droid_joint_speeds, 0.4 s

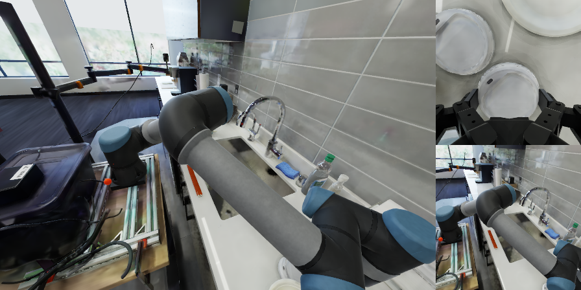R joints -236 -31 51 -110 -90 -161, 578 -610 27, -1 0 -100, 97 26 -1, 78. Camera 201 -607 565, 31 77 -56, 94 -34 5

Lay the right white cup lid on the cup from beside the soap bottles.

[0.03, -0.46, 0.51, -0.05, 0.01, 0.10, 0.20]
